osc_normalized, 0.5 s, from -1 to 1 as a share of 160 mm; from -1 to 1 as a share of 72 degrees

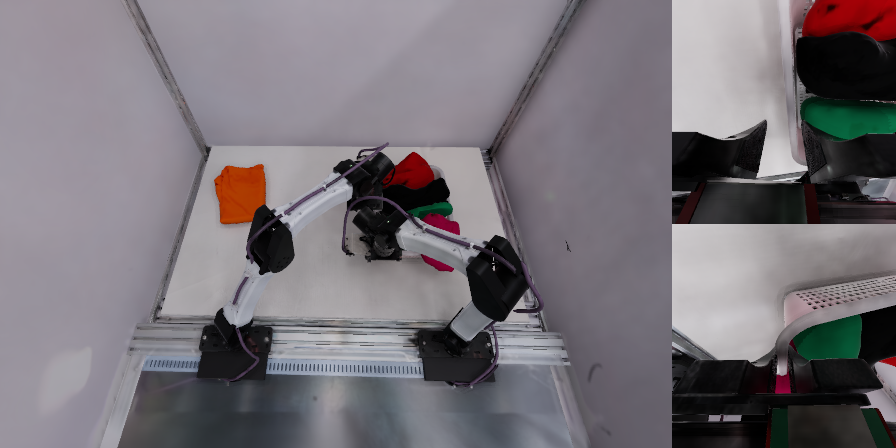R 244 -141 96, 27 -3 -96, 96 0 27, 15. L 374 -59 147, 49 -12 -87, -6 -99 11, 52. Camera -193 5 970, 52 3 -85, 3 -100 -2

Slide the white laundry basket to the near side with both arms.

[0.002, 0.004, 0.001, -0.003, 0.000, 0.001, 1.00, 0.008, -0.006, 0.003, 0.001, 0.002, 0.000, -0.23]
